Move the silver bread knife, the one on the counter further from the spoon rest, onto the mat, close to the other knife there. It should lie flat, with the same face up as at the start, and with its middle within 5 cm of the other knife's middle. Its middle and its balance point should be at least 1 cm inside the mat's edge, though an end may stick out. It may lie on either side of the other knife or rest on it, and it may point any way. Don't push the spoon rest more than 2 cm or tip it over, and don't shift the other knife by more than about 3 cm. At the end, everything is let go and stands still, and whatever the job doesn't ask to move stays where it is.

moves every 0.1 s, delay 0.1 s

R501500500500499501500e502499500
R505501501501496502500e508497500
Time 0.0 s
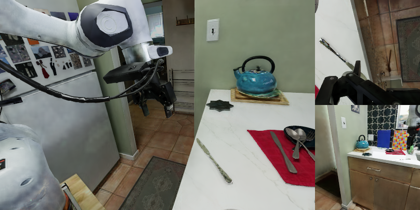C525 R495563356516598490420519558088e387483292

R512502502502491504500e516495501
R521503504504486507500e527491502
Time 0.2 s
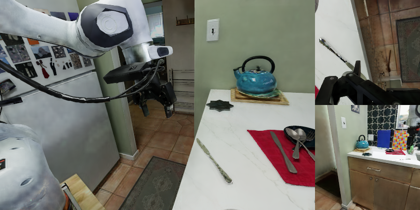C525 R495563355515598491419518556088e388482292

R530504505505482509500e538488505
R539507505506479510500e547487509
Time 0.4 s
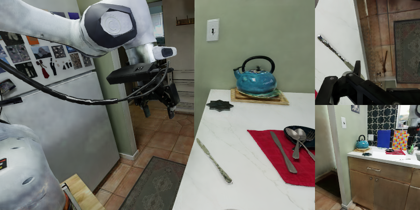C525 R498563355513599493415515551088e391482292

R546510503506477510500e553486514
R552513500505475509500e556487519
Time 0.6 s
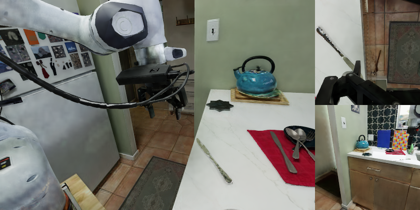C525 R502565354509600497410509542088e396480292

R556515495504475508500e556488523
R558516490503475506500e554491527
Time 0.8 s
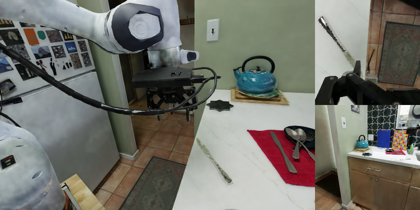C525 R509567353504600500405504530088e403479293

R559515486501476504500e550493529
R557514483500478502500e545495530
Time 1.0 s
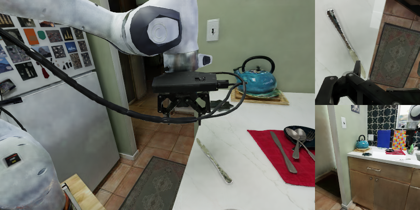C525 R517569351501600502402501518088e411477296

R553511482499480501500e540497530
R546508483499483500500e533498528
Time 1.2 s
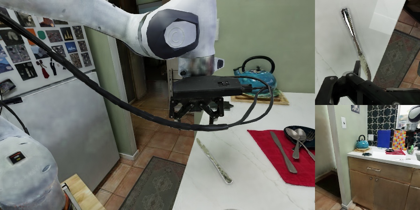C525 R524572347499600501400499507088e417477299

R538505486499486499500e526499524
R529502491499490499500e518500518
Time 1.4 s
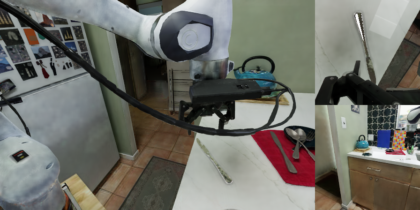C525 R530573343499600500400499499088e421476303

R519500498500494499500e512500513
R512499502501497499500
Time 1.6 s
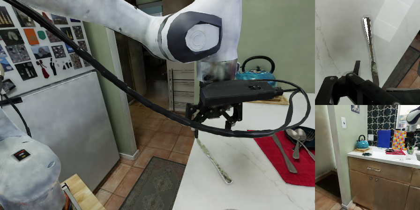C525 R533574341499600499400499494088e423476305

R508499504
R506499504
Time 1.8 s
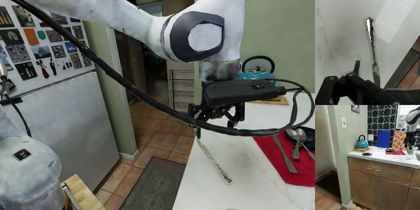C525 R534574341499600498400499493088e424476306

R506499504
R506498504
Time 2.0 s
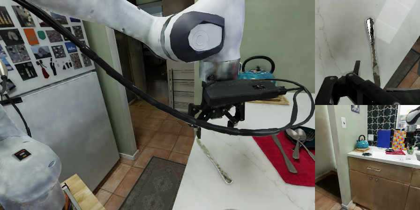C525 R534574341499600498400499493088e424476306

R505499503
R503499502
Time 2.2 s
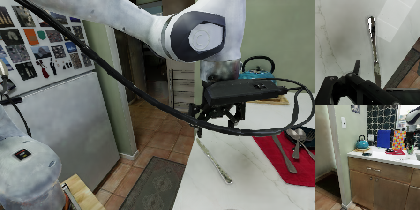C525 R535574342500600500400500492088e424476306

hold
hold
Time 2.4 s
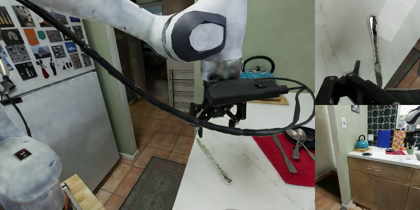C525 R536574342500600500400500492088e424476306

hold
hold
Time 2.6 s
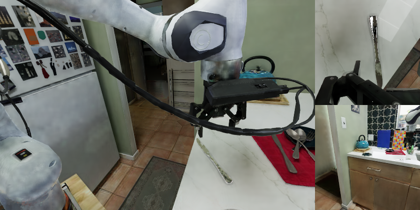C525 R536574342500600500400500492088e425476307

hold
R502515504500497500460
R504529508500494500460
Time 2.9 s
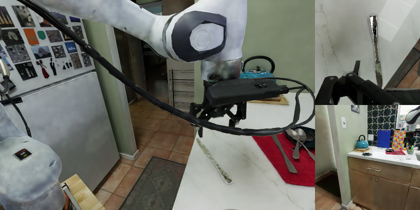C525 R536574342500600500400500492086e425476307

R506542511500492501460
R503538508499494501460
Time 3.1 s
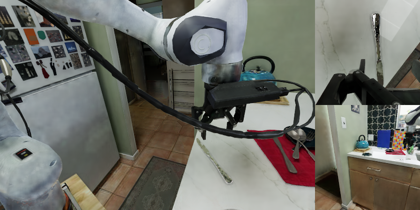C525 R537577344500600501401500489069e426476309

R502542505498494501470
R501541503499494500479
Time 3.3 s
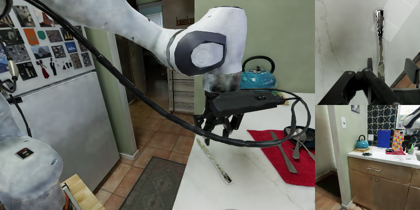C525 R538583345500600501401500485050e429477313

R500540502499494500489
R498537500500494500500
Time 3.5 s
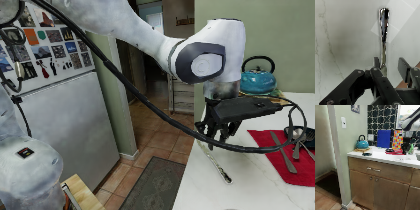C525 R539588346500600500402500482034e431477317

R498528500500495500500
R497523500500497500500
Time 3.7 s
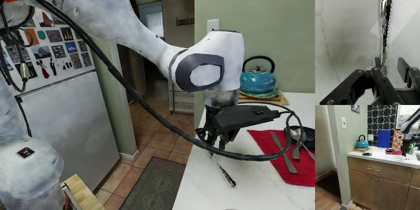C525 R539593346500600500402500480034e432478320

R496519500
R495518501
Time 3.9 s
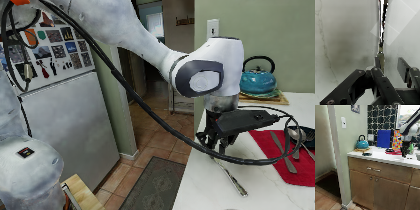C525 R539596346500600499402500478034e433478323

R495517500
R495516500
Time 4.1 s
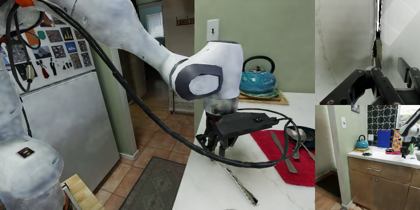C525 R539598346500600499402500478034e434478324

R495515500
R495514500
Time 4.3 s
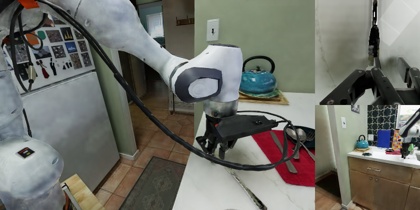C525 R539600346500600499402500478034e435479325

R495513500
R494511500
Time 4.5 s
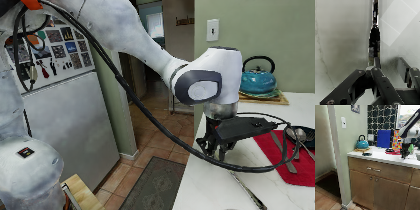C525 R539601346500600499402500478034e435479326

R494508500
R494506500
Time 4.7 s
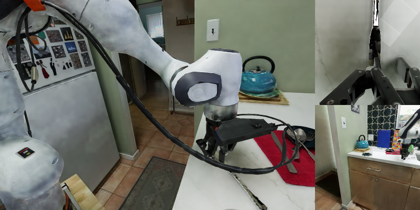C525 R540602346500600499402500478034e436479327

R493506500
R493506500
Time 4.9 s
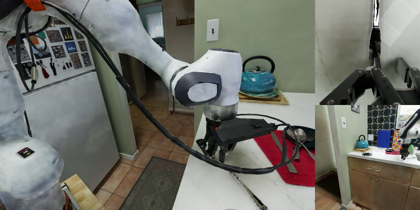C525 R540602346501600499402500478034e436479327

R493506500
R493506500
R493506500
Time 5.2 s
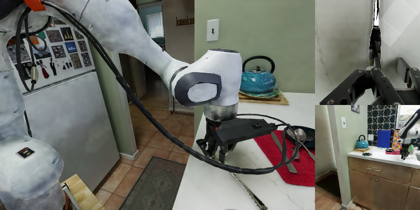C525 R540602346501600500402501478034e436479327

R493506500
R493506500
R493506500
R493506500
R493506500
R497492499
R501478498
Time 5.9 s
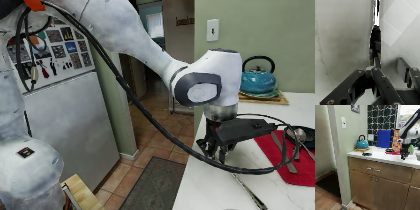C525 R540602346501600500402501478034e436479327

R507474485
R513470472
